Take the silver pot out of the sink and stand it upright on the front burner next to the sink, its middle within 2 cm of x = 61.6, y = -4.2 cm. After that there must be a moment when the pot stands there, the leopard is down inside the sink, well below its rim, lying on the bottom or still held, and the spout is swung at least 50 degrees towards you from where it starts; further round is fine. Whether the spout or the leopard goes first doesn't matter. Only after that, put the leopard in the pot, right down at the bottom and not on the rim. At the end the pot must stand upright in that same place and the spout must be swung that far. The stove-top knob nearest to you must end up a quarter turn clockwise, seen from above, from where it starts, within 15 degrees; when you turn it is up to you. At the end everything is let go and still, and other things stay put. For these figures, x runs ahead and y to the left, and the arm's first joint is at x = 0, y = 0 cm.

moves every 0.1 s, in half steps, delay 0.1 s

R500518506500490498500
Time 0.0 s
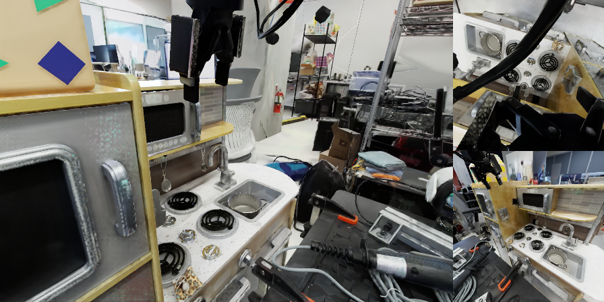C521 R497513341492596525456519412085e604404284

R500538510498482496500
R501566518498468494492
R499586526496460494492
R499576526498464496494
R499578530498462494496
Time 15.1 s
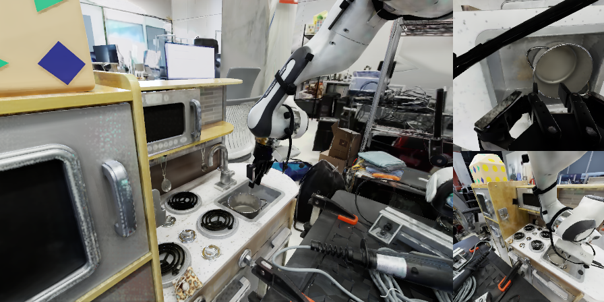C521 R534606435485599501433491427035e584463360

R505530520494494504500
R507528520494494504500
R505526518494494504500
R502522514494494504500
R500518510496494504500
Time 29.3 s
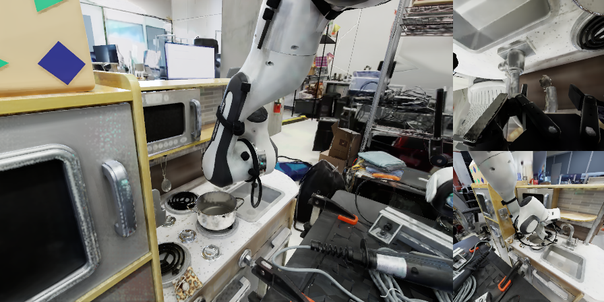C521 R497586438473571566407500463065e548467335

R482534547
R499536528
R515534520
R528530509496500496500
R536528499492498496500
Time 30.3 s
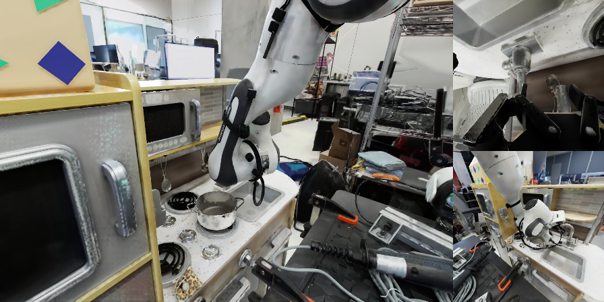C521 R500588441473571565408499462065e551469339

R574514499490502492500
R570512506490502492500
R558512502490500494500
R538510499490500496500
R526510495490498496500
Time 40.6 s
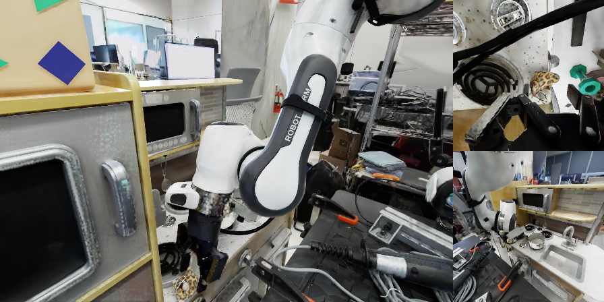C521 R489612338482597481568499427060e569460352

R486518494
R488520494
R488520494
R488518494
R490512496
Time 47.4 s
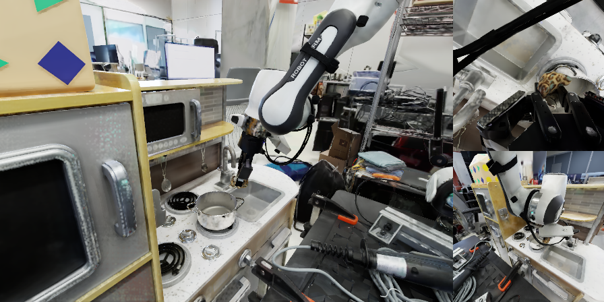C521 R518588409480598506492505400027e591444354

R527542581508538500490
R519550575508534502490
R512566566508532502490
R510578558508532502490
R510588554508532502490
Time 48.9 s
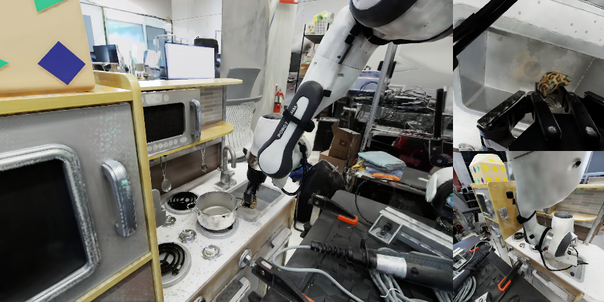C521 R529622427488598515458508410027e582472361

R491532520508506504490
R491524518508506504490
R491520518508506504490
R493518516508504502490
R493518516508504502490
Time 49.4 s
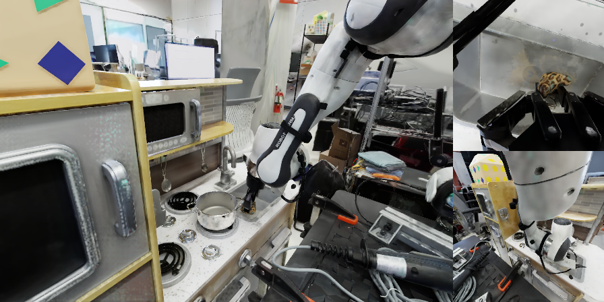C521 R529628428488598515457509410027e581478362

R492520514506504502490
R492518514506504504490
R492512514506506504490
R492506512506504504490
R492502512506504504490
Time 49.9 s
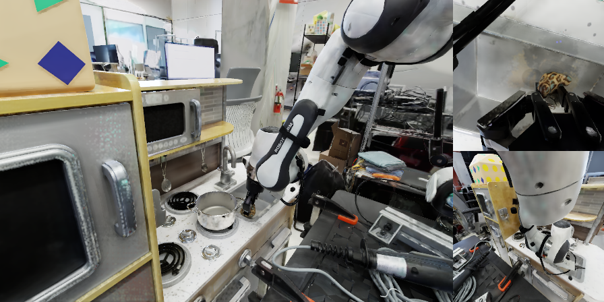C521 R529631428488598515457509410027e580481362

R492500512506504504490
R494500512506504504490
R496500508506504502490
R498502506
hold
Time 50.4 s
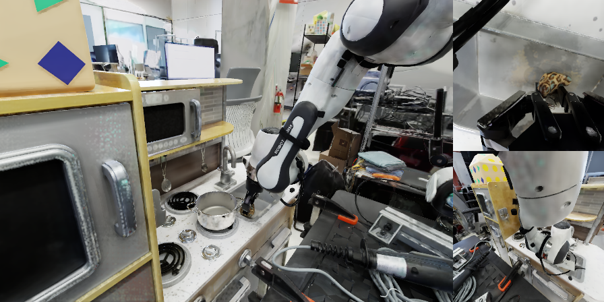C521 R528631430487598518456510411027e580482362

hold
hold
hold
hold
hold
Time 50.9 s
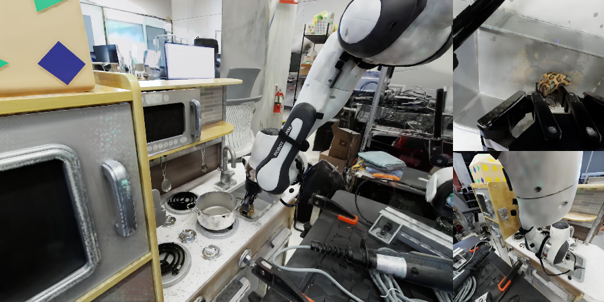C521 R528631430487597519455511411027e579482361

hold
hold
hold
R500478498
R502456498
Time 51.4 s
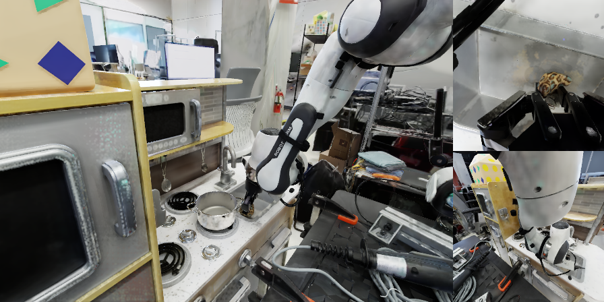C521 R528631430487597519455511411027e579482361

R502414498
R504376494
R501346478494500498490
R503330462490500496490
R500330438486500492490
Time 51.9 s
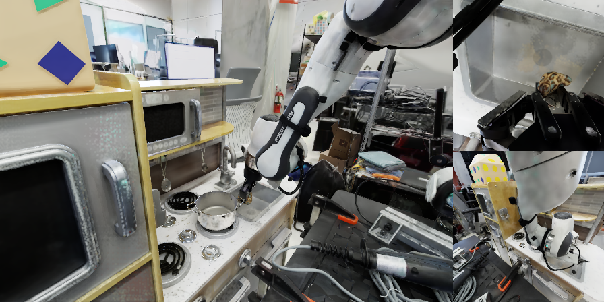C521 R525617434485597522455513412027e580472360

R497334422482498489490
R505380426484498489490
R491400408482498489490
R478414395482500489490
R464438385482500491490
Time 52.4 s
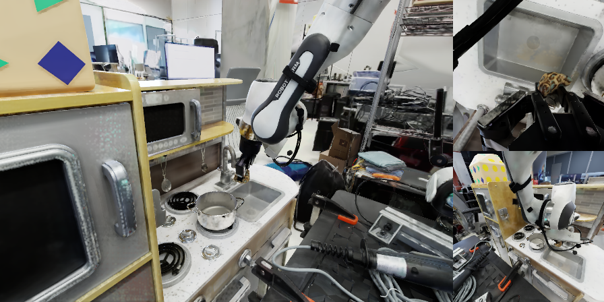C521 R520594427488598517456510411026e582452354

R456454383484500491490
R456468387484500491490
R456478391486502490490
R456482397486502490490
R459482401486502490490
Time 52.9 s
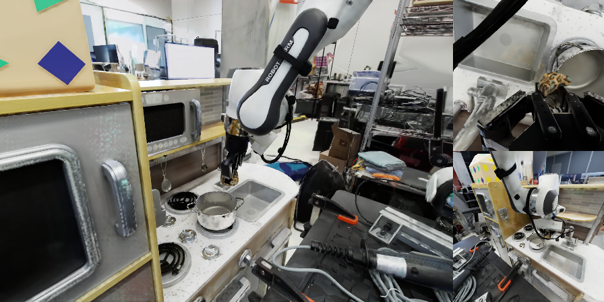C521 R509589410491599511457506410026e577445349

R475482425488500490490
R478496431490500490490
R478512431490500490490
R486512444490502492490
R493534456492502494490
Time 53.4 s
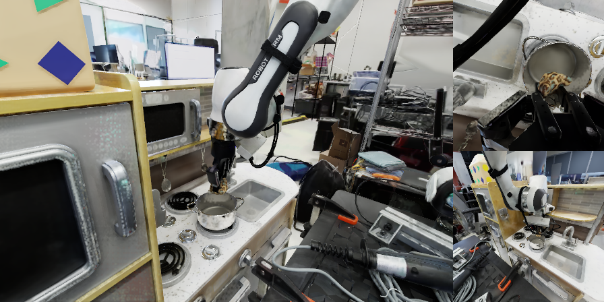C521 R500590399493600507458503409026e572445346

R501552472494502494490
R505548484494502496490
R502552494
R496548500
R492544502
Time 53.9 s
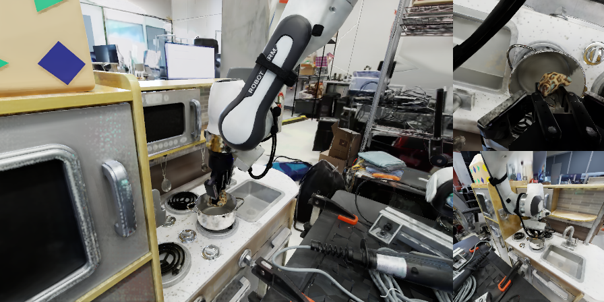C521 R501598394496600504457501410026e569449346

R490540500
R490528500
R490522500
R492518500
R494518500
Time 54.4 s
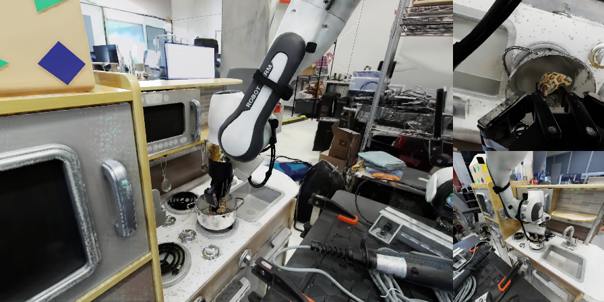C521 R501604394496600503456501410026e568454348

R494520500
R494522500
R494518500
R494512498
R494508498
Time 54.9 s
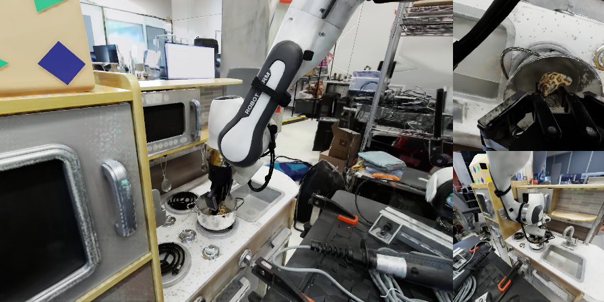C521 R501607395496600503456501410026e567457349

R494502498
R494500498
R496500498
R496500498
hold
hold
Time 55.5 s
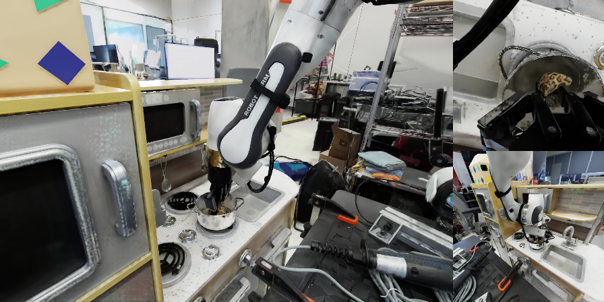C521 R500608395496600503457501410026e566457349

hold
hold
hold
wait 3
R500500500500500500531
R500500500500498500531
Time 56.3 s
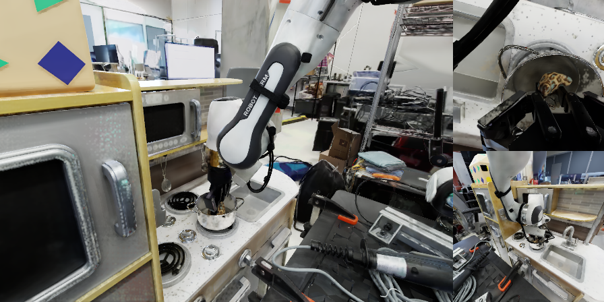C521 R500608395496600503456501410026e566457348

R500500500500498500531
R500500500500498500523
R500500500500498500514
R500500500500498500506
hold
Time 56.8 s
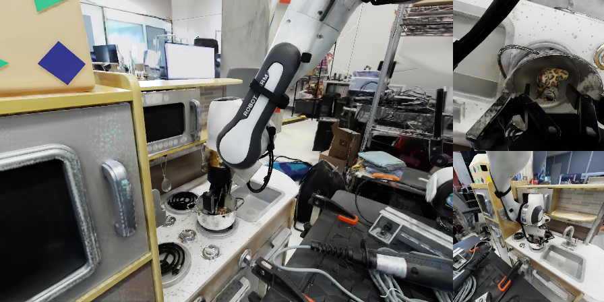C521 R500608394496600503457501410057e566457348

hold
hold
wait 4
R500478500
R500454500502502502500
R502426498504502504500
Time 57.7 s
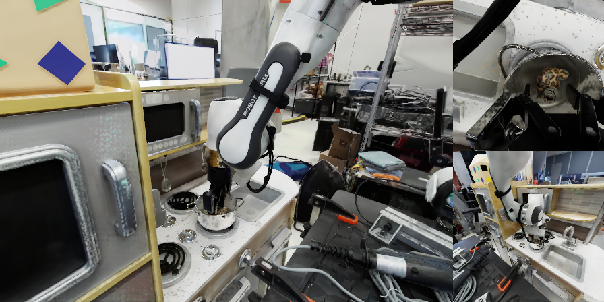C521 R500607395495600503457501410057e566456348

R508400492506502506500
R521378477506502506500
R537366463504502506500
R550364450504504506500
R558368446502504506500
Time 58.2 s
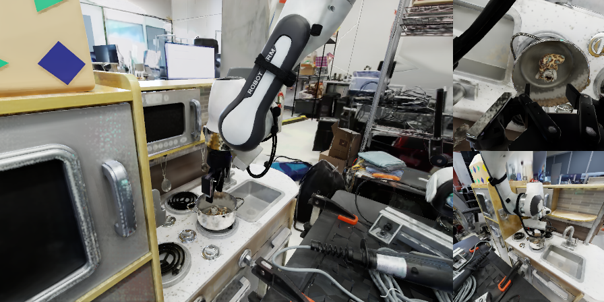C521 R498593396491599508458504409057e569447344

R558390448502504506500
R552412452500504504500
R541442461
R531464467
R521480475
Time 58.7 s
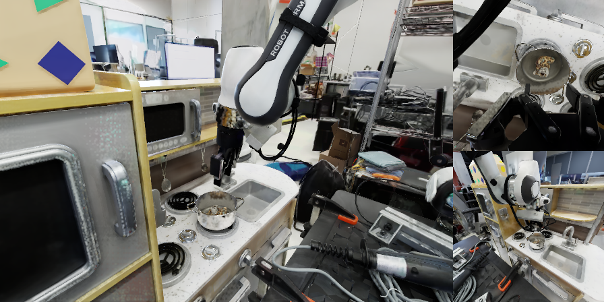C521 R504577392489599510457505410057e576432338

R515486479
R513486484
R514486486
R512486488
R510488492
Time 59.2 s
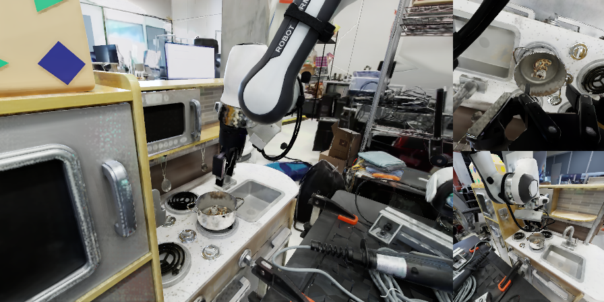C521 R505577390488599510457504410057e577431337

R506490494
R502496496
R498500500
hold
R496504502
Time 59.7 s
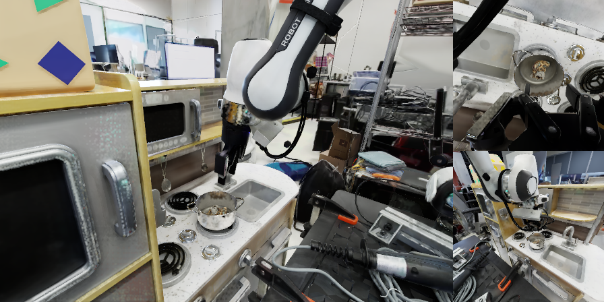C521 R507575389488599510456503410057e579429336

R498504502
R498504502
R498504502
R498504502
R498504502
R498504502
R498504502
R498504502
R498504504
R498504504
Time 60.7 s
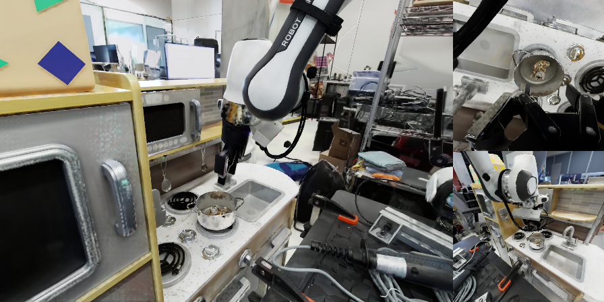C521 R507575389488599510456503410057e579429336

R496502504
R496502504
R496502504
hold
hold
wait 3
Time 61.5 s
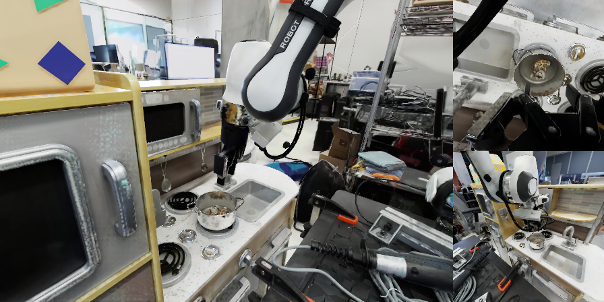C521 R506575389488599510456503410057e579430336

hold
hold
hold
hold
hold
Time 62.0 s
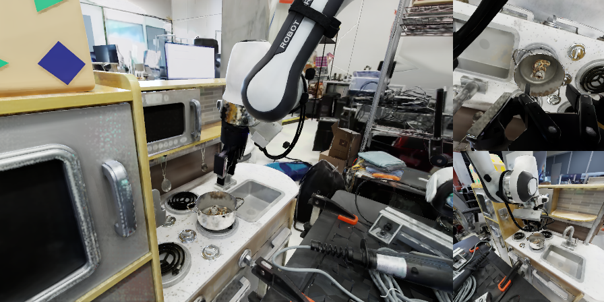C521 R506575389488599510456503410057e579430336

hold
hold
hold
hold
hold
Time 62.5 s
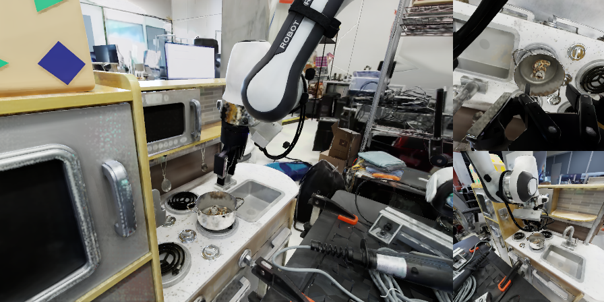C521 R506575389488599510456504410057e578430336

done
